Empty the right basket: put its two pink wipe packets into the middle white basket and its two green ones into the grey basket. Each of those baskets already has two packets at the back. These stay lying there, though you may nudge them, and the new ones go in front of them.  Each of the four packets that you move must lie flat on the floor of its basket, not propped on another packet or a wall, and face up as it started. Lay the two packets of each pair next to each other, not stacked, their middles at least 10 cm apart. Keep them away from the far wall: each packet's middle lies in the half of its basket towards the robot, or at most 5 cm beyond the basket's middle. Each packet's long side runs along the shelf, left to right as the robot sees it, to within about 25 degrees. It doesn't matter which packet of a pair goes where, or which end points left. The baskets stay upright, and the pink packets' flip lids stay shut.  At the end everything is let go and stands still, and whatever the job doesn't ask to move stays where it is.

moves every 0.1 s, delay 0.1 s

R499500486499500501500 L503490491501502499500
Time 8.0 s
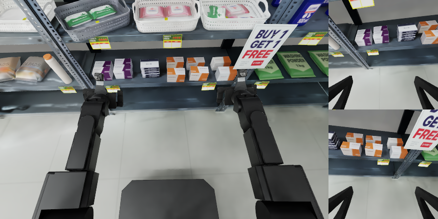C560 R574627351508553584599487499099e581604233 L439628349491554584599512502099e433604230

R497497471 L507478481502505498500
R497497460499500502500 L509469475504506498500
R497496459498500502500 L504465475505506499500
R498490464499500502500 L504464477505506499500
R497487465 L504464476505505500500
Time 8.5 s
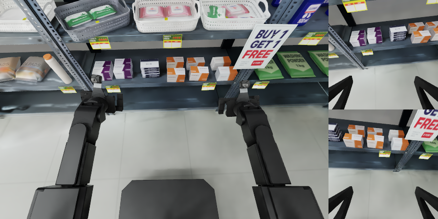C560 R573628337507558581599489500099e581604221 L444619339500553585600508494099e431604222

R498490463500500502500 L505465475505505499500
R498494461 L506466475505506498500
R498492463499500502500 L504466475505506499500
R497492463 L505466475505506499500
R497491463500500502500 L506466475504506499500
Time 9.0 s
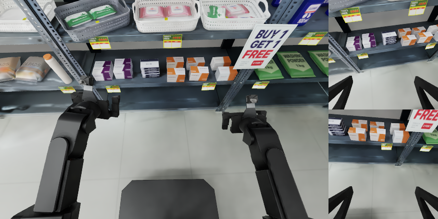C560 R572626319505560580600492500099e581602204 L447606328510549587599504486099e427602212

R497492462499500502500 L506466475504505499500
R497492462499500502500 L506465475505505499500
R496492463499500502500 L507466474505506499500
R496492463499500503500 L507466474504506499500
R496492463499500503500 L506467474504506499500
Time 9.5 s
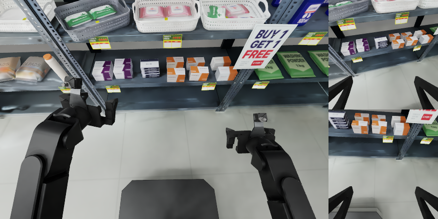C560 R571625301503564577600495501099e581596187 L451593316520545587597500477099e424600204

R497492463499500502500 L507467476504506499500
R496493464499500502500 L506472477503505500500
R497494477 L504480486504503501500
R497494480500500502500 L502490492502502501500
R497492482500500502500 L500496497
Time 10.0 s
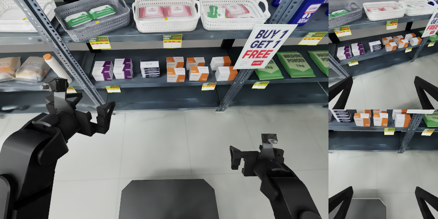C560 R570624285501566575600497501099e580587172 L454582308527541587596499471099e421597198

R497494477 L499496498
R497496484 L500495498
R498495489500500502500 L500496498e502501498
R498494491 L500497499e504502498
R499495489
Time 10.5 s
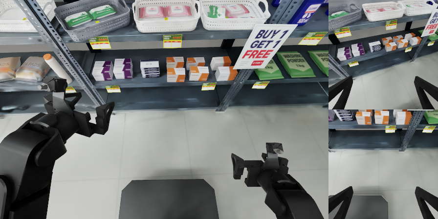C560 R570623278500567574600499501099e580583166 L454581307527541587595500470099e420596198

R498496490
R499496491
R499495492500500501500
R499496491
R498495494
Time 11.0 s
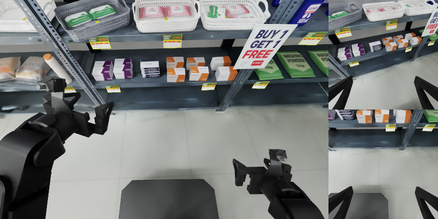C560 R569623274500567574600500501099e580579162 L454581307527541587595500470099e420596198

R498496496
R499496499
R499496499
R499496499
R499496499
R499497500
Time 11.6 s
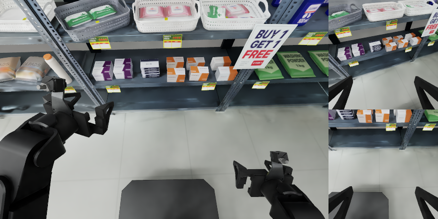C560 R569623272499568574600500501099e580578161 L454581307527541587595500470099e421597198

hold
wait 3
B505498500
B509496499
B514495499
B518493498
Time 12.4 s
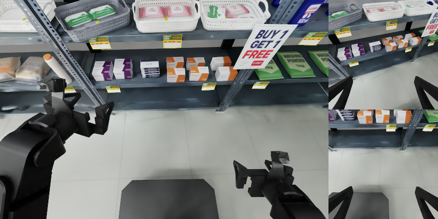C560 R569622273499567574600500501099e580578161 L454581307527541587595500470099e421597199

B519492498
B519492498
B519492498
B519492498
B519492498
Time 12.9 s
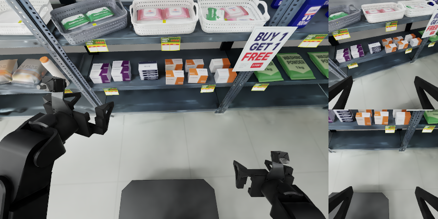C560 R570623273499567574600500501099e581579161 L455582307527541587595500470099e422598198

B519492498
B519492498
B519492498
B519492498
B519492498
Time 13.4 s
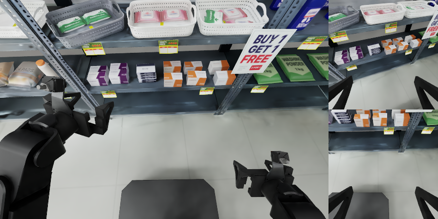C560 R568624273499567574600500501099e579580161 L453583308527541587595500470099e420599199

B519492498
B519492498
B519492498
B519492498
B519492498
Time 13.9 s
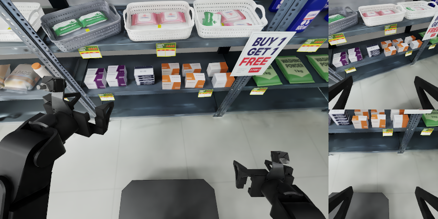C559 R568621275499567574600500502099e580578163 L453581308527541587596500471099e420596199

B519492498
B519492498
B519492498
B519492498
B519492498
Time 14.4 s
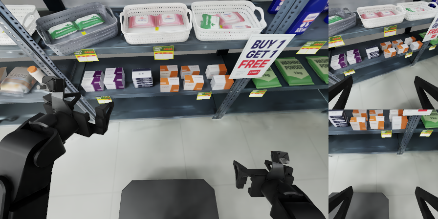C560 R568627272498567574600500502099e581583161 L453587306526541587596500471099e421602196

B519492498
B519492498
B519492498
B519492497
B519492497
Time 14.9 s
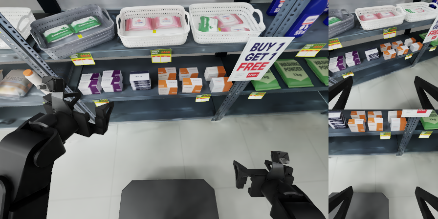C560 R570622273499567574600500501099e581578161 L455582308528541587595500470099e422597199

B519492498
B519492498
B519492498
B519492498
B519492498
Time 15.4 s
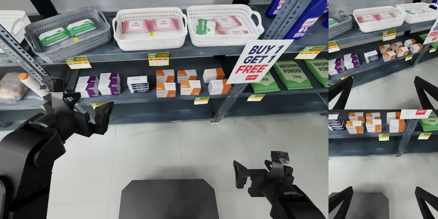C560 R569624275500567574600500500099e580580163 L454583310528541587595500470099e421598201

B519492498
B519492498
B519492498
B519492498
B519492498
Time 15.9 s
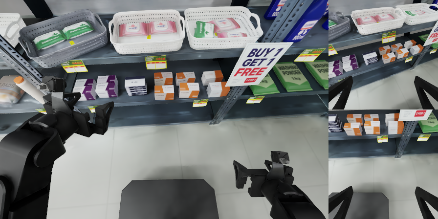C560 R569624277498567574600500502099e581580165 L454584310526541587596500471099e422599201

B519492498
B519492498
B519492498
B519492498
B519492497
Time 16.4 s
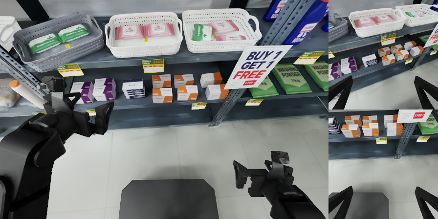C560 R569624274499567574600500501099e581581162 L454584308527541587596500470099e422599199

B519492497
B519492498
B519492498
B519492498
B519492498
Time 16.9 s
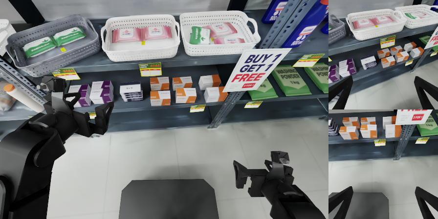C560 R566625273499567574600500501099e577581161 L451585308528541587595500470099e418600199

B519492498
B519492498
B519492498
B519492498
B519492498
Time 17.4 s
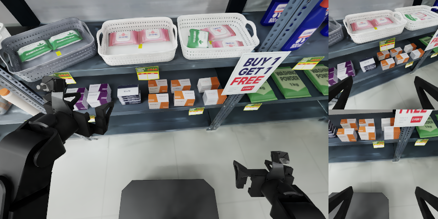C561 R570623275498567574600500503099e583579164 L455582307526541587596500472099e424598198

B519492498
B519492498
B519492497
B519492497
B519492498
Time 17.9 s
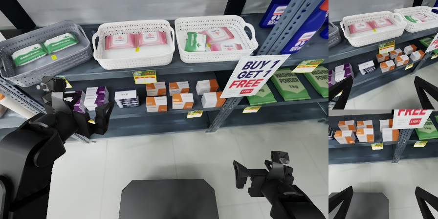C560 R572623273499567574600500501099e584580162 L457583307527541587596500470099e424598198

B519492498
B519492498
B519492498
B519492498
B519492498
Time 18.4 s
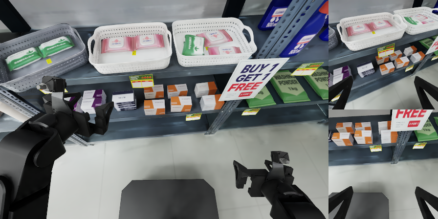C560 R571624270498567574600500502099e584580158 L455583303526541587596500471099e424599193

B519492498
B519492498
B519492498
B519492498
B519492498
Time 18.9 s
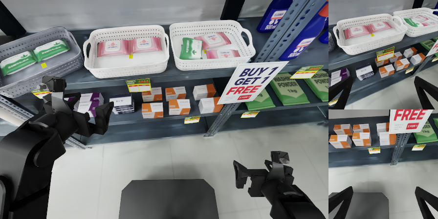C561 R569625274499567574600500501099e581581162 L454584308527541587596500471099e422600199

B519492498
B519493498
B519493498
B519492498
B519492498
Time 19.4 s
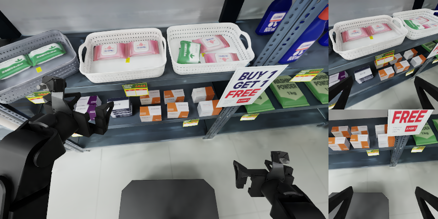C560 R567623274499567574600500501099e578579162 L452582309528541587595500470099e419598200

B519492498
B519492497
B519492498
B519492498
B519492498
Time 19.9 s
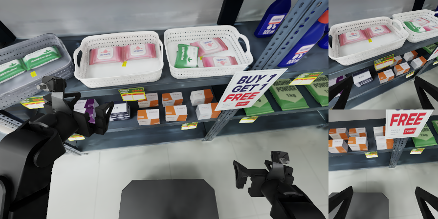C560 R569618273499567574600500502099e581574161 L454578307527541587596500471099e422593197

B519492498
B519492498
B519492498
B519492498
B519492498
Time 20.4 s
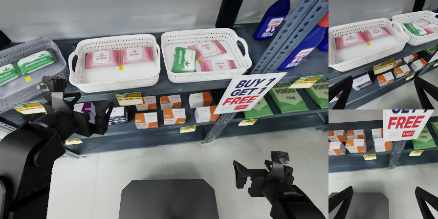C560 R569622273500567574600500500099e579578161 L454582308528541587595500470099e420597199

B519492498
B519492498
B519492498
B519492497
B519492497
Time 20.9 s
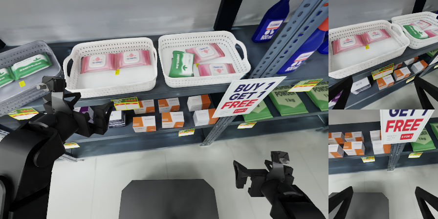C558 R566623279498567574600500502099e578579167 L450582312526541587596500471099e419598202

B519492498
B519492498
B519492498
B519492498
B519492498
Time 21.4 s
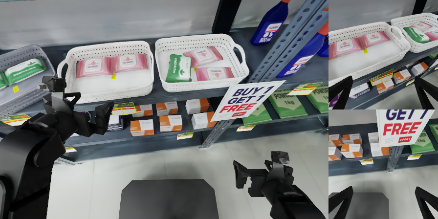C561 R569626272498567574600500502099e582582160 L454585305526541587596500471099e422601195

B519492498
B519492498
B519492498
B519492498
B519492498
